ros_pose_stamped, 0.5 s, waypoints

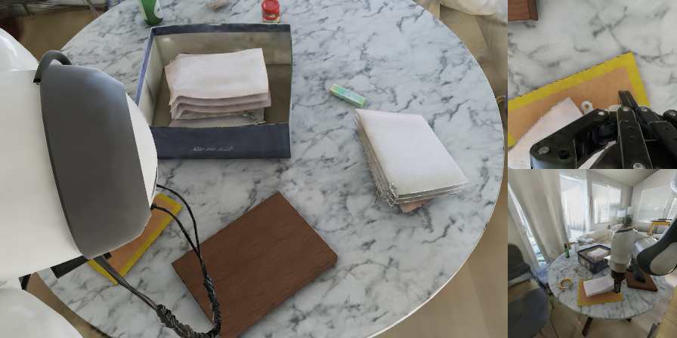R 357 162 50, -3 -2 -100, -57 82 0, 1. Camera -10 -192 869, 55 10 -83, 5 -99 -9
pose: {position: {x: 0.3566, y: 0.1624, z: 0.0500}, orientation: {x: 0.298, y: -0.954, z: 0.007, w: 0.016}}
gripper: {position: 0.0012}

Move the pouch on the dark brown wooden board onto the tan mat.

pose: {position: {x: 0.3579, y: 0.1789, z: 0.0340}, orientation: {x: 0.292, y: -0.956, z: 0.001, w: 0.004}}
gripper: {position: 0.0000}
